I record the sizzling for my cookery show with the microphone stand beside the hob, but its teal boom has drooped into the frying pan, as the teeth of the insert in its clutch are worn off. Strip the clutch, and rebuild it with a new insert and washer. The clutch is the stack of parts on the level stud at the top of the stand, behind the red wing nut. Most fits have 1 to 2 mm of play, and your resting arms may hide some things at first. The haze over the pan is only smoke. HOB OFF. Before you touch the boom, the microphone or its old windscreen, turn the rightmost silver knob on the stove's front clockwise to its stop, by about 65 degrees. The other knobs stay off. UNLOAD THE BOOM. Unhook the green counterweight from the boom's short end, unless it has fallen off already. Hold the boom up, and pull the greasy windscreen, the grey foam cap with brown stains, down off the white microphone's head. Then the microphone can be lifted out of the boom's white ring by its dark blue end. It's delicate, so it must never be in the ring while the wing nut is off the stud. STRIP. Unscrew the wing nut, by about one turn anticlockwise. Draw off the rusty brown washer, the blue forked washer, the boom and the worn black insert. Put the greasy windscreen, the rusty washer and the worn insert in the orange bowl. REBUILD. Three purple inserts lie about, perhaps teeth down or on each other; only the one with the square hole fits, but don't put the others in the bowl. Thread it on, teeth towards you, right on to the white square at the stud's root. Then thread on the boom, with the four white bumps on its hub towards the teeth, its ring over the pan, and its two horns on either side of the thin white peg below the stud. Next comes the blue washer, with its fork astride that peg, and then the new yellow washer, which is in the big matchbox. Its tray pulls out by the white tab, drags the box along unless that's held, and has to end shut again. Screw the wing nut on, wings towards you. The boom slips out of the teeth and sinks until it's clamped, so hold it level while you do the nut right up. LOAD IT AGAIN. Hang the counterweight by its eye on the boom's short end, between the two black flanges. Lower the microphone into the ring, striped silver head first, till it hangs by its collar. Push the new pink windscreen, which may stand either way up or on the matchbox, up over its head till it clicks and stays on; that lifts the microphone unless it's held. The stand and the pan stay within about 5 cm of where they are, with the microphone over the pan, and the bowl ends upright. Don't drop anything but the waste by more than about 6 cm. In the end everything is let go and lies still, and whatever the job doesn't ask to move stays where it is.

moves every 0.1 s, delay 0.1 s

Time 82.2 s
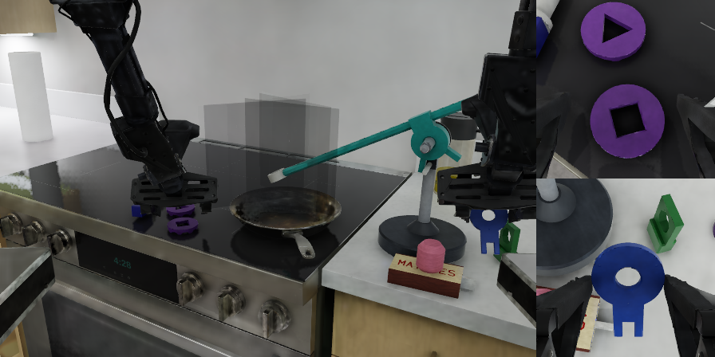C519 R584575414524574563597489476051 L455591466495562578600500507077

R557536498459491512490
R551528501461490511490
R543525502463491511490
R533520502468492509490
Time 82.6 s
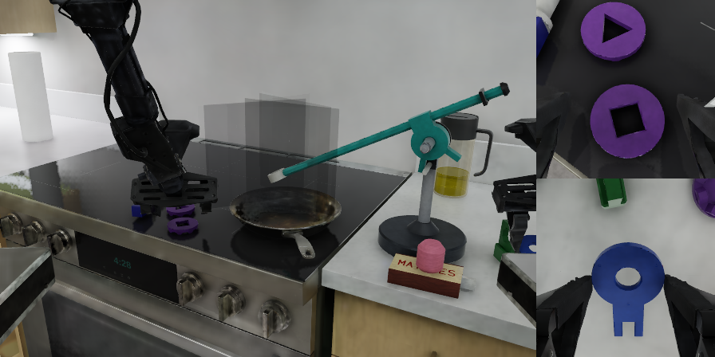C519 R601586415507597524599495491051 L455591466495562578600500507077

R527517503474494508490
R518517503484496505490
R512520501491499503490
R508520501497500501490
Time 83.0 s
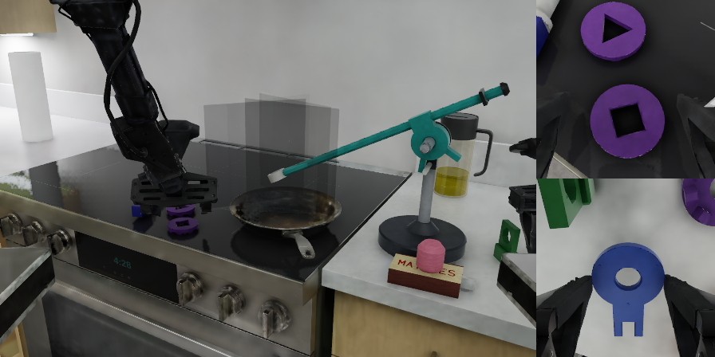C519 R606592416500600501600500498051 L455591466495562578600500507077

R506520500
R506514501
R506508501
R506504502
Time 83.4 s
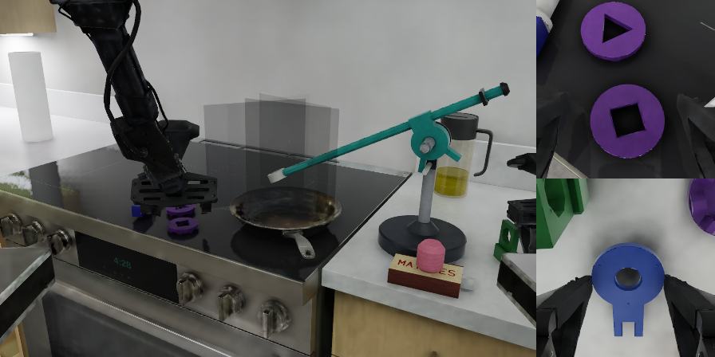C519 R606596415500600500600500498051 L455591466495562578600500507077

R506503501
R506503501
R506503501
R505502500
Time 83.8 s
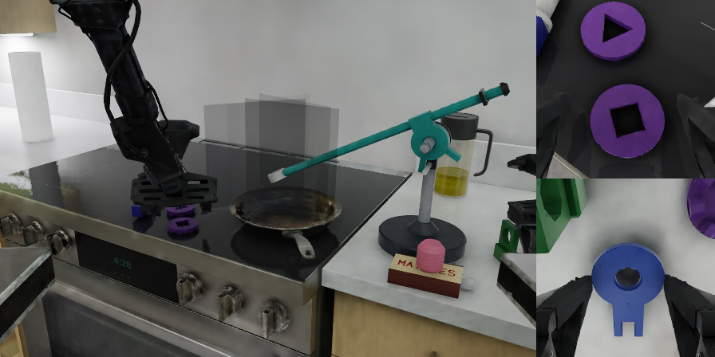C519 R607597416500600500600500498051 L455591466495562578600500507077

R503500500
hold
hold
hold
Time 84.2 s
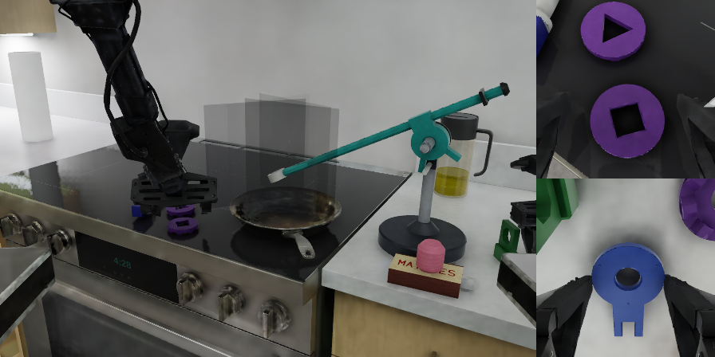C519 R608597416500600500600500498051 L455591466495562578600500507077

R499503501
R500505500
R500506500
R500506501
R500504501
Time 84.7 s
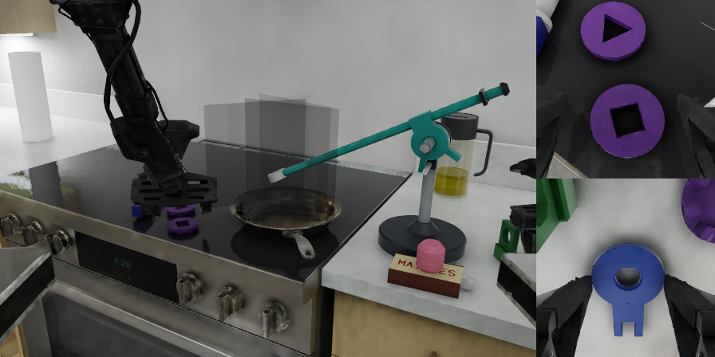C519 R608599416500600500600500498051 L455591466495562578600500507077

R500502501
R500502501
hold
R500501501500500500521
R500502500500500500521
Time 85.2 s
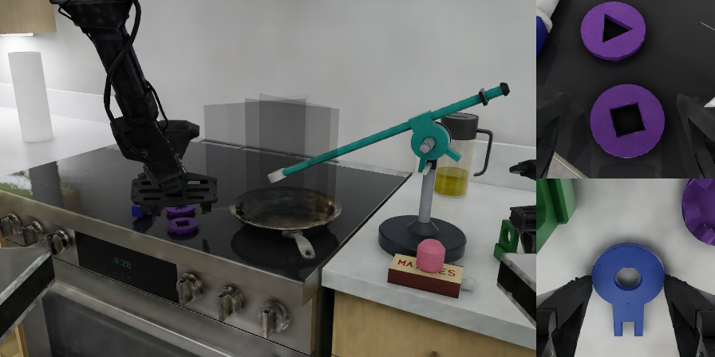C519 R608599416500600500600500498056 L455591466495562578600500507077

R499501500500500500514
hold
hold
hold
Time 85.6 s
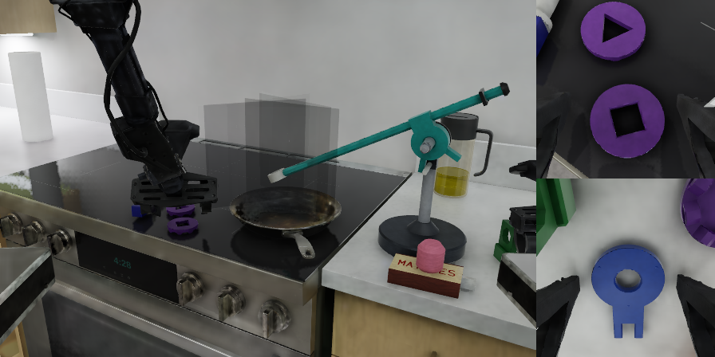C519 R608599416500600500600500498070 L455591466495562578600500507077

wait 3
R498489499502500499500
R497476500505500498500
R487469501517500493500
R478468502529500489500
R462467505537499486500
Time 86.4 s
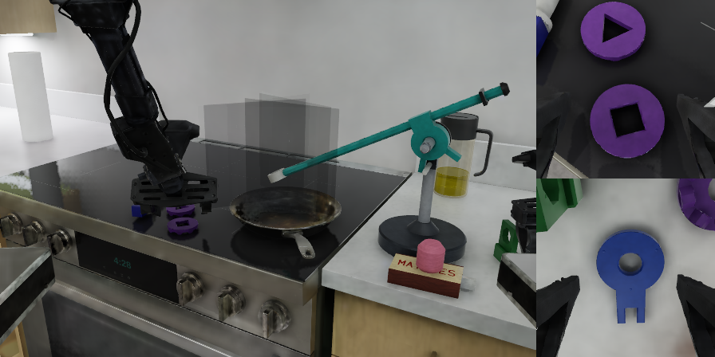C519 R606593415506598516600494496070 L455591466495562578600500507077

R452464507540499484500
R446457508540500481500
R443452508539500480500
R440445511538500479506
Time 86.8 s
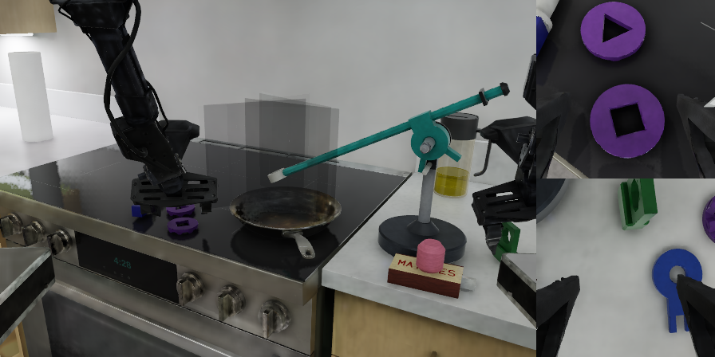C519 R588580418524576560597477490070 L455591466495562578600500507077

R440443511536500478506
R442443511536500478500
R446448508535501478500
R457456509533502480500
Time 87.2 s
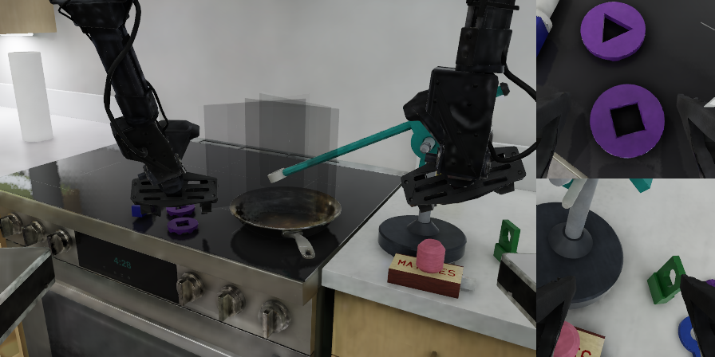C519 R566560424537534586589461477075 L455591466495562578600500507077

R465463510530503481500
R483477515520503487500
R496487520512502492500
R508495526506501497500
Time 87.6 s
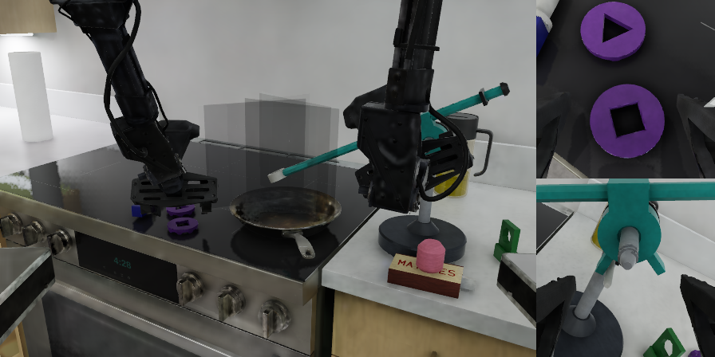C519 R557550429542502591581455463075 L455591466495562578600500507077

R515497531503501499500
R517499528
R513501524
R509501520
